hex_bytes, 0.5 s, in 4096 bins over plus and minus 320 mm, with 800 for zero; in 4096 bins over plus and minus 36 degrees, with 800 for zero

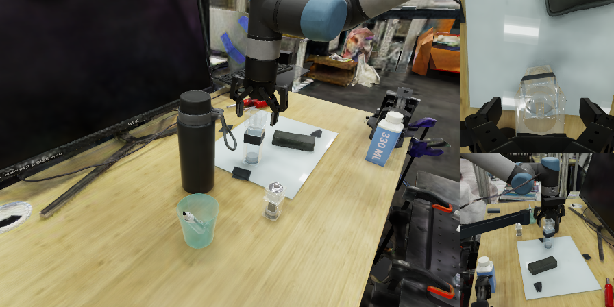R 78 312 631, 0 100 0, 88 0 -48, 85. Camera 450, 2 56 83, 100 -4 0

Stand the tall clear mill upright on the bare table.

8008027F97F67FE7FEC60
